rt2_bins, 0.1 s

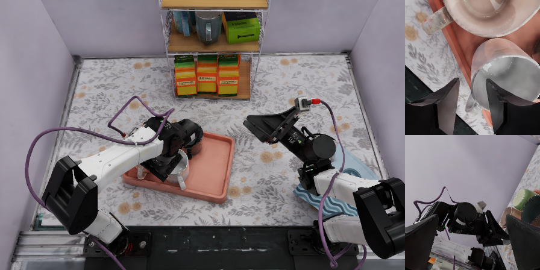R 271 -89 268, 62 73 29, 42 0 -91, 90. L 196 161 105, 19 32 -93, 84 -55 -2, 38. Camera -185 26 975, 50 2 -86, 0 -100 -3

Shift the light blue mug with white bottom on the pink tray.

0 128 128 128 128 128 128 0 128 128 128 128 128 128 148
